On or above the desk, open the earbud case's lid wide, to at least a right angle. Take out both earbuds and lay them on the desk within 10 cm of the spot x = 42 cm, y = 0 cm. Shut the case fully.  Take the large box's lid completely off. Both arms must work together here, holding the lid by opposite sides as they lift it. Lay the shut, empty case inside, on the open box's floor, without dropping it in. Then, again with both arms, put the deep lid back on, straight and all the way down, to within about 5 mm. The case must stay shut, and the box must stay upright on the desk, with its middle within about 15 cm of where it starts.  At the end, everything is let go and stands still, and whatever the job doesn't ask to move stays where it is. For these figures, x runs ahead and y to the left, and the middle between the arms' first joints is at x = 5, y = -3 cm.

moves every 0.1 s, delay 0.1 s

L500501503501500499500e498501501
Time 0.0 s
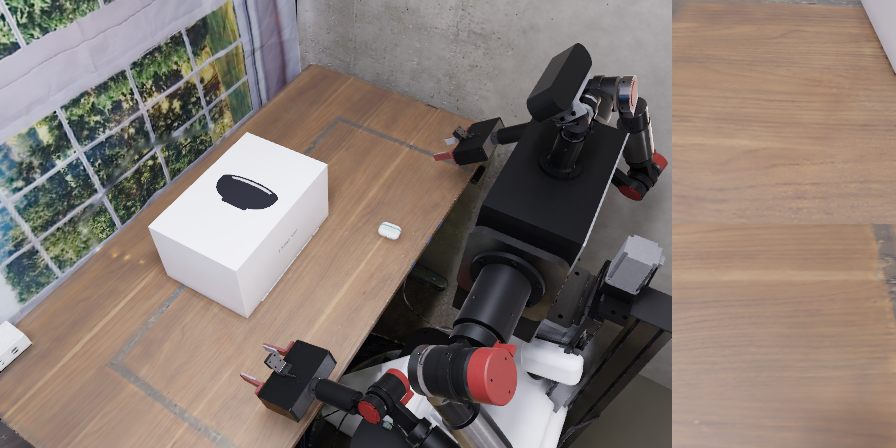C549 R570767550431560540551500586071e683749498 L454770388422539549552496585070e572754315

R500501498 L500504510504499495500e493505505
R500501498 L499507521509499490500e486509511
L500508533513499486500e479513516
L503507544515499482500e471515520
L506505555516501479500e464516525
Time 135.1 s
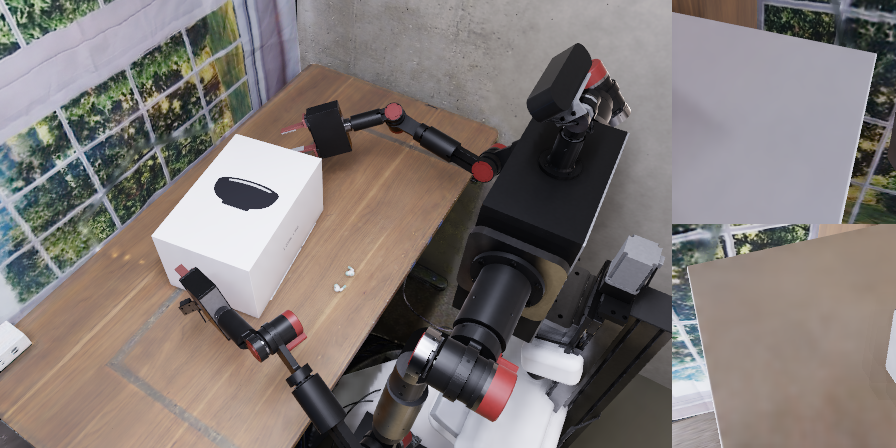C549 R461755544405529494530594486063e593750514 L414754430438530572469406513062e512759335

hold
hold
hold
hold
hold
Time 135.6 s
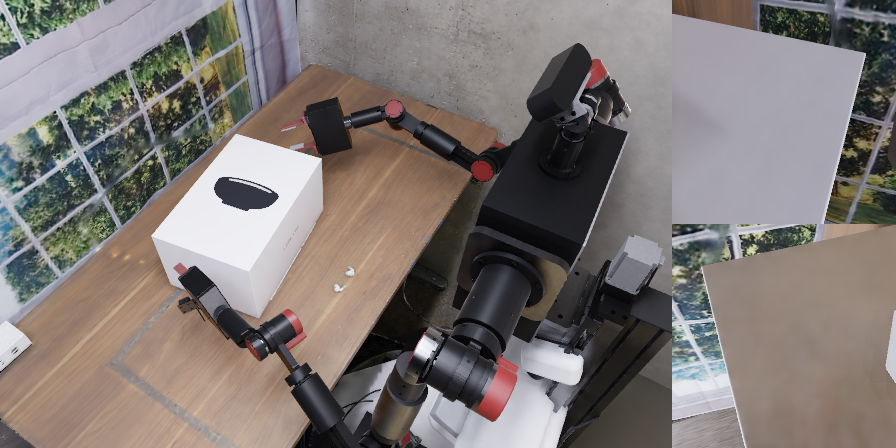C549 R461754544404529494530594486063e592749514 L414753430438530572470406513062e512759335

hold
hold
hold
hold
hold
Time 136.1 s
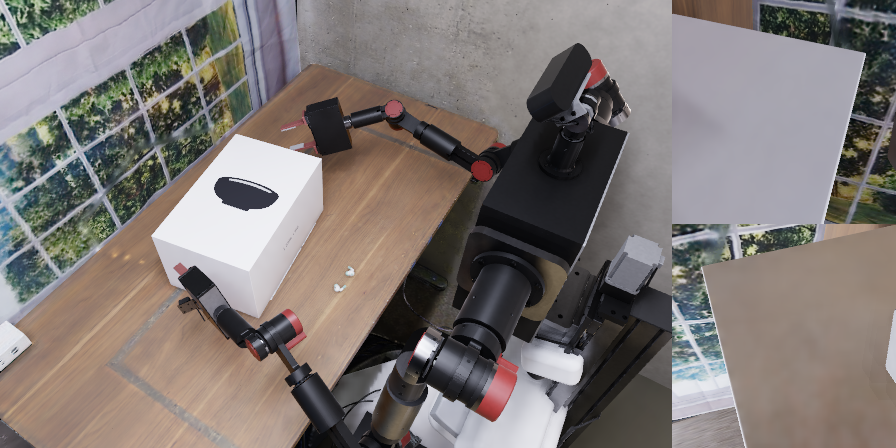C549 R461754544404529494530594486063e592749514 L414753430438530572470406513062e512759335

hold
hold
hold
hold
hold
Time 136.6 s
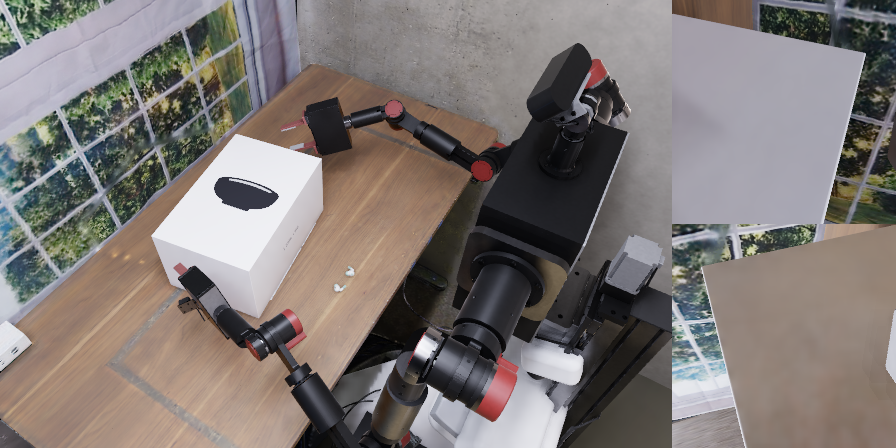C549 R461754544404529494530594486063e592749514 L414753430438530572470406513062e512759335

done
